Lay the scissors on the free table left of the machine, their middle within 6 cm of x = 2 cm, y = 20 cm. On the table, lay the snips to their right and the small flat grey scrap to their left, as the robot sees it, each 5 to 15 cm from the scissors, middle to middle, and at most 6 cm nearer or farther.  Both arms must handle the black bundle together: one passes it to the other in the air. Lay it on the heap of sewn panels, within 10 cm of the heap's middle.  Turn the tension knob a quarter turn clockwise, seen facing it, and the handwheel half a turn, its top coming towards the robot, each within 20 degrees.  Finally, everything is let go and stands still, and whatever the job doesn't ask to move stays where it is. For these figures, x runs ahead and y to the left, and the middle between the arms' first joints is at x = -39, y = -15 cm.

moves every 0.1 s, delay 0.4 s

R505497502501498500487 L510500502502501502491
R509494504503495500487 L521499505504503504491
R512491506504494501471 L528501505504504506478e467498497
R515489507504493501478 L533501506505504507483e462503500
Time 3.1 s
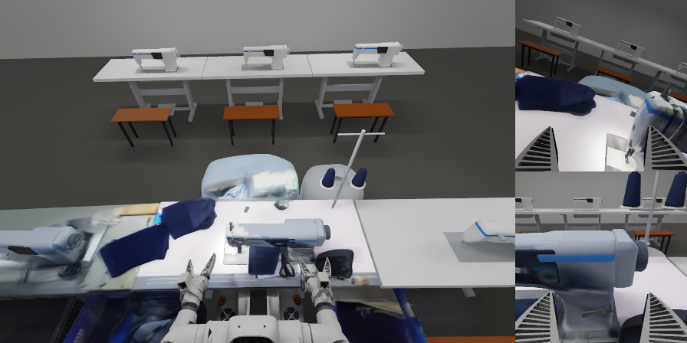C549 R557784355503539592600500496119e533738194 L424780356500536593595469512119e441737193

R511491506504494500492e521512504 L529501505504505506494
R510491506504494500479e523511504 L528501505504505506484
R512490506504493500479 L532498508505504507484
R510491507504494501491 L527498507505503505493
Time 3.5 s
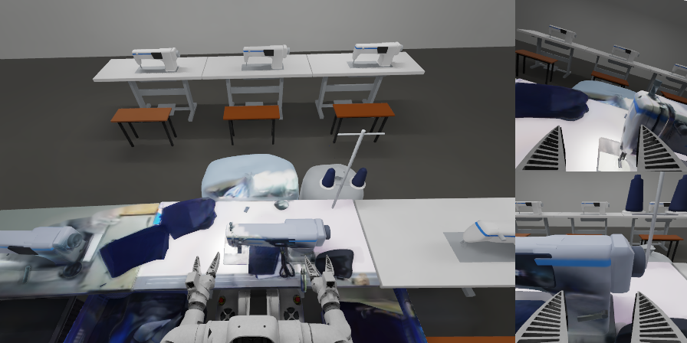C549 R562782356496536593600501504086e536742196 L433779359501530595596474507095e435737192

R511491508504494501479 L526498507505504505484e490514509
R514489509505492501478 L532499508506505507483e491517511
R512490508504493501491 L528498507505504506493
R514489514504493501479 L527498507505503505485
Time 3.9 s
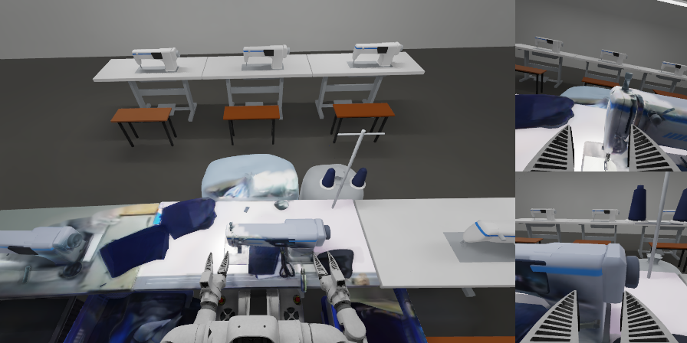C549 R567779358488531594599501513058e544747199 L445779361505525597599483500074e429741194

R518487519505491502479 L531498508506504506485
R514490517504492502491 L524498507504504505493
R513491522504493502494 L517498506503502504492
R515491529503492504494 L516499504503502504492
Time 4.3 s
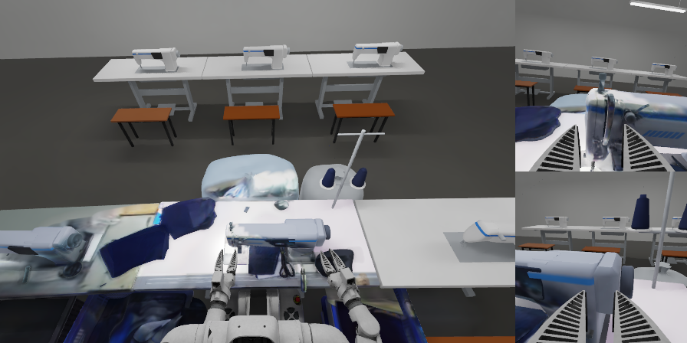C549 R572775361478526594598502522030e553754204 L457778364508518598599491493053e427746198

R514490528503493503500 L514499503503502503500
R510494531502495502496 L507499502
R507497535502496502500 L502499501
R503498531502496502500
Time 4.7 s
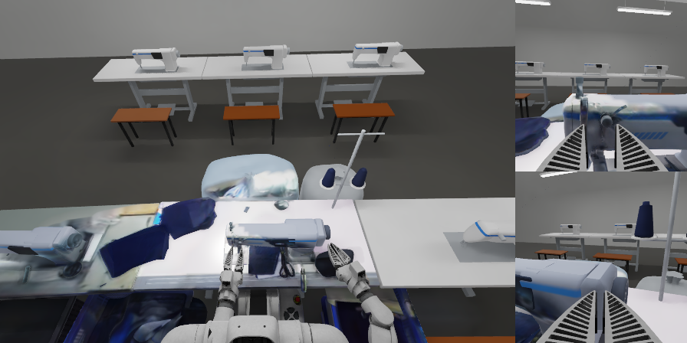C549 R578773368467521592594504533006e565761215 L466778366512514598599498489035e427751202

R500499531501498502500
R498502535
R499502531
R499503531
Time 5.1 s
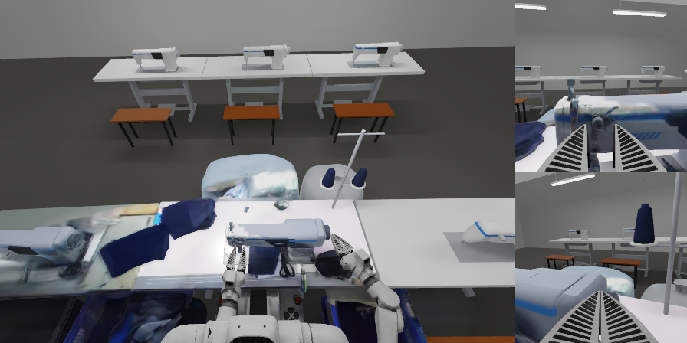C549 R583771380460517590592506539000e576766229 L469778366513512598599500487033e427753203

R498505533
R498503531
R499502527
R499502522
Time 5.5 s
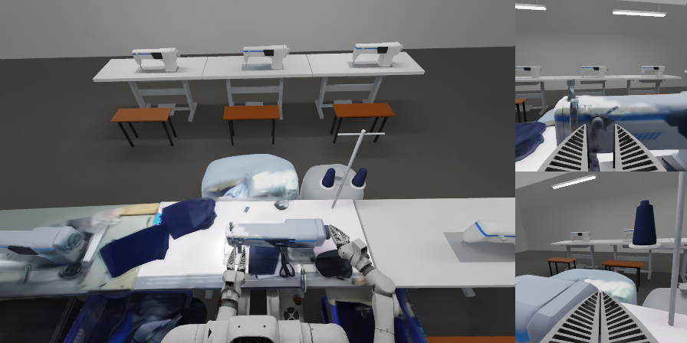C549 R582773392459516590591508541000e580769240 L469778366513512598599500487033e427753203

R500502519
R500502515
R500502511
R500504508
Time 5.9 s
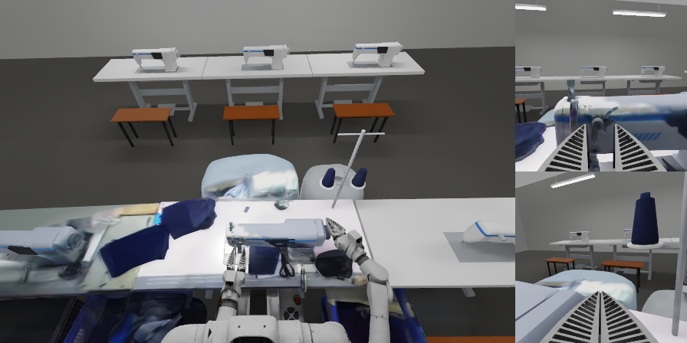C549 R581775404458516590591508541000e582771250 L469778366513512598599500487033e427753203

R500505506
R500503505
R499502504
R499503502
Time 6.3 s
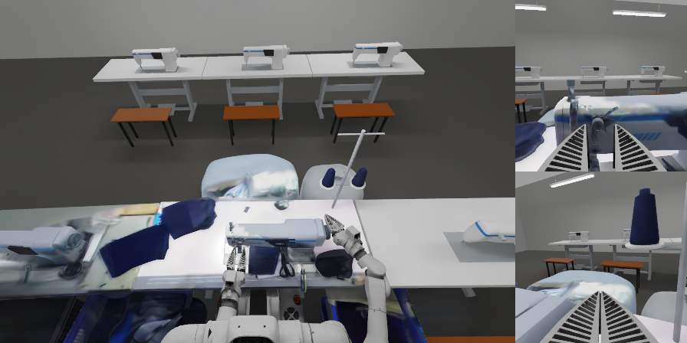C549 R581776409459516590591508541000e582772255 L469778366513512599599500487033e427753203

R500505501
R500506500
R499507500
R499507499
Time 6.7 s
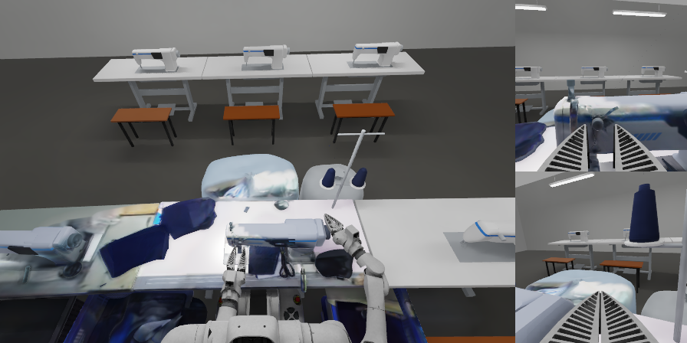C549 R581777410459516590591508541000e582772256 L469778366513512599599500487033e427753203

R499507499
R499507499
R499507499
R499507499
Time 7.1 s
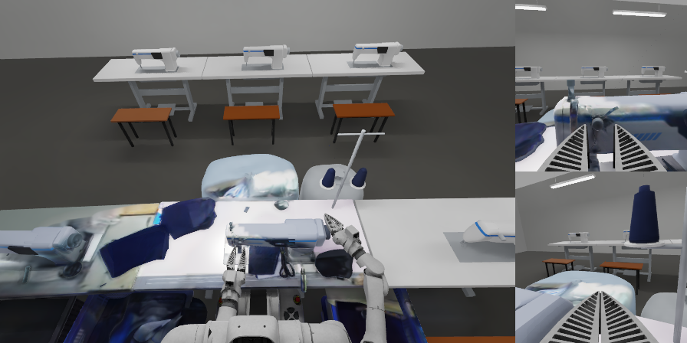C549 R581777410459515590591507541000e581772256 L469778366513512599599500487033e427753203

R499507499
R499507499
R499507499
R499508499499499500509 L499500505
R499508499 L499500510
R500508498 L499501512
R500508497 L499501511
R500508493 L499500508
R500507490 L500501505
R500507487 L500501503499500499495
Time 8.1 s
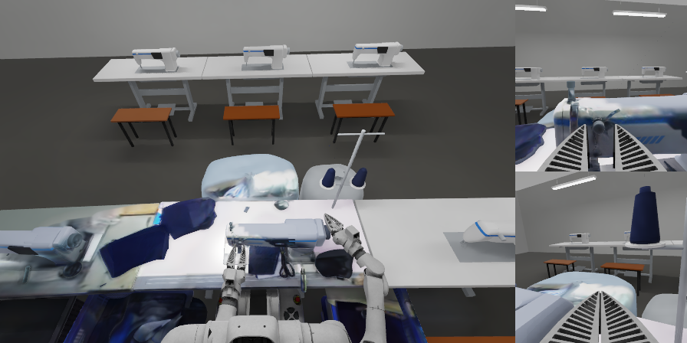C549 R581777410458514590591507542000e581772256 L469777369512511599599501487033e427755205

R500507486 L500501501499500499495
R500507485 L500500500500500499495
R499507484 L500499500500500499495
R499506484 L500500500500500500495
